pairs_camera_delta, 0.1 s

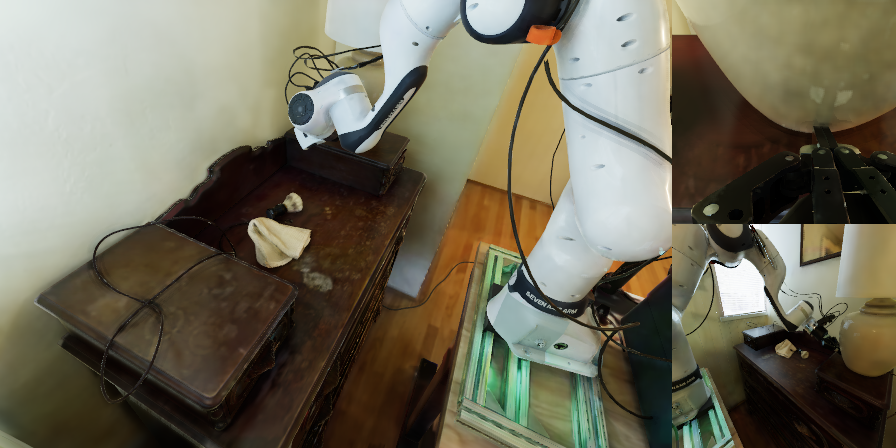R 30 -279 1038, 31 -8 95, 90 34 -27, 1. Camera 486, 10 -76 -65

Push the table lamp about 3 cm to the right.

position x=+10 y=-13 z=+4 rotation rx=+1.2 ry=+1.1 rz=-0.1 grip=-1
